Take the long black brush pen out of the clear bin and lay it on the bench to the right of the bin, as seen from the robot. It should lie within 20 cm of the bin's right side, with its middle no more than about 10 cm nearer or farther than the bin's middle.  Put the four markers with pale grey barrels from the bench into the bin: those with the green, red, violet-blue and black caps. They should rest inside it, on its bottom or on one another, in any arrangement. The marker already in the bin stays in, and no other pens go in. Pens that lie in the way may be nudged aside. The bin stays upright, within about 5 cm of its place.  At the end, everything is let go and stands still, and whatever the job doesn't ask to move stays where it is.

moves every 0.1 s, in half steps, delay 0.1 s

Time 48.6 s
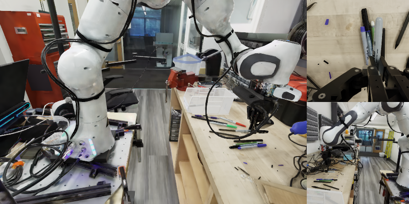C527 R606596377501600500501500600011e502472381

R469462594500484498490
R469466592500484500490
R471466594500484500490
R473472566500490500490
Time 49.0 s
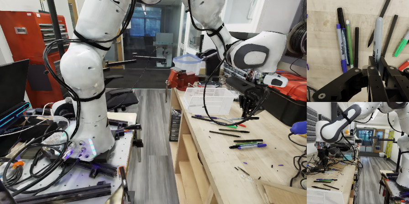C527 R604591391502600500491500600011e498469385

R477472568500488498490
R480474573500488498490
R481472585500486498490
R483476567500490498490
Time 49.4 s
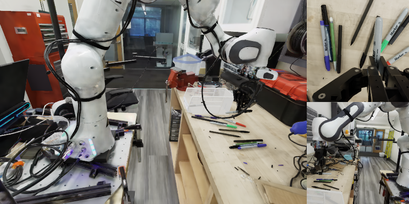C527 R603589402503600501484500599011e496468387

R482476573500488498490
R484476577500488500490
R485476587500486500490
R486476597500484498490
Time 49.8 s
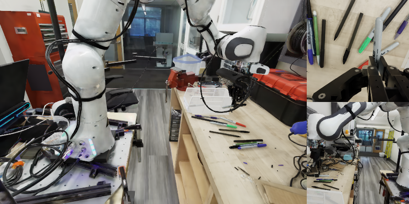C527 R602587413503600501478500597011e495468390

R488478601500482498490
R488482601498482498490
R490486602498484498490
R494490602498484498490
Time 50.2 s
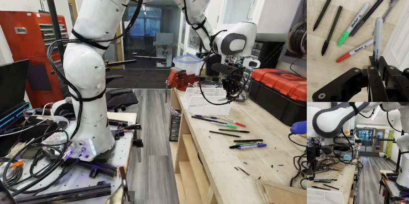C527 R601584428504600502468499595011e494469393

R497494596498484498490
R498498572498488500490
R499498560498490500490
R500496552500492500490
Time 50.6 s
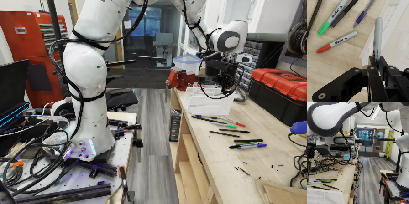C527 R600582441505600503461500592011e494470396

R500494548500492498490
R498494546500492498490
R497496540498494500490
R495496534498494500490
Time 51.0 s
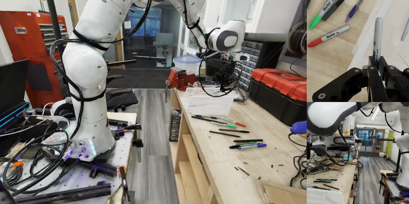C527 R600581447506600503458499591011e495472398

R496498530
R496498530
R496498528498496500490
R496498528
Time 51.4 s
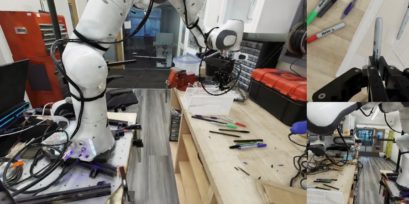C527 R600581450505600503456499590011e495473399

R496498524
R495500518
R495500514
R495500510
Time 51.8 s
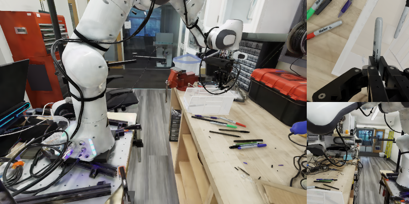C527 R600581452505600503455500589011e496473400

R495500510
R493500510
R495500510
R496500506
hold
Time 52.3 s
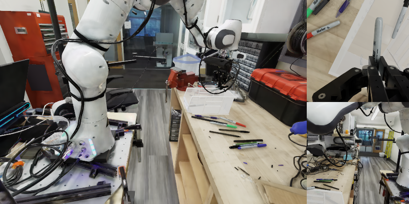C527 R599581454505600503455500589011e496473401

R502500496
R502500494
R502500496
hold
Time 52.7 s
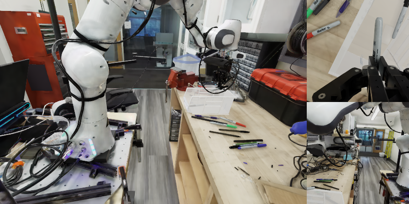C527 R600581453506600502455500589011e495474401

hold
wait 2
R503524514502486500490
R508548525502474500490
R510576529502460500490
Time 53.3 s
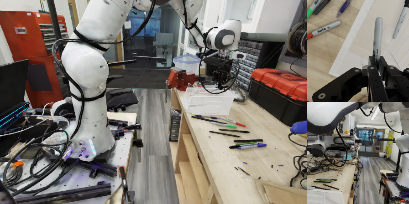C527 R599582454505600502454501589011e496474401

R516596527502452498490
R518580521504460496490
R519582512506458496490
R520574506506458496490
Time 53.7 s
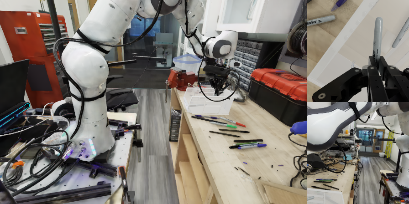C527 R599594457503600502438501578011e500480404

R518558503506462496490
R516552503506472496490
R516546505506482496490
R513540507506488496490
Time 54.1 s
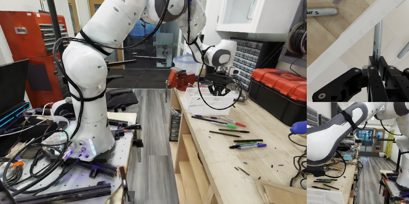C527 R599605457503600502426500568011e503485405

R513534507506490496490
R513528507506492496490
R513522507506494496490
R514520505506494496490
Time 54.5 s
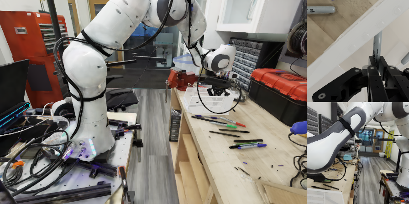C527 R599609457502600502425500567011e505488405

R512518505506494496490
R512518505506494496490
R512514505506494494490
R512510505506496494490
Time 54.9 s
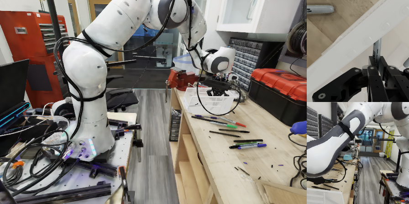C527 R600612457502600502425500566011e506490406

R512506505506496496490
R510504503506496496490
R510502503506496496514
R510502503506496496509
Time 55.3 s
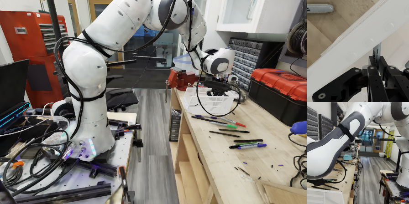C527 R600613457503600502425500566011e506490406

R510502503506496496509
R510502503506496496500
R508502503506496498500
R504502500
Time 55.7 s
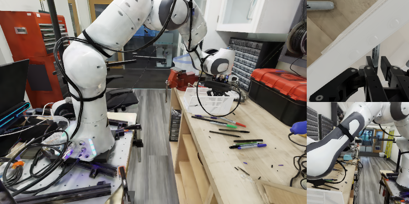C527 R601613458504600504425500566020e506490405

hold
hold
R496498502
R496500502
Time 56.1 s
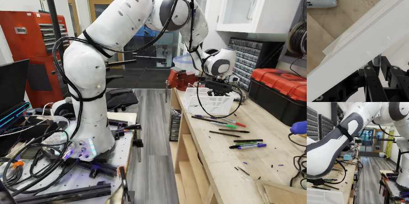C527 R601613457504600506424499565020e507491404

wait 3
R498472498
R498444498
R498418498498514500500
R494398494498528502500
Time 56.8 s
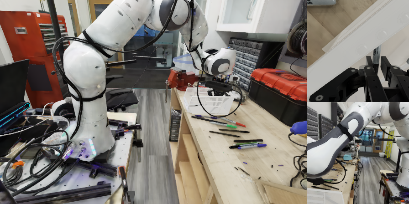C527 R602610458505600507424500565020e506489404

R489392487496544504500
R487394481494554506500
R484400475494560506500
R484406471495562508500
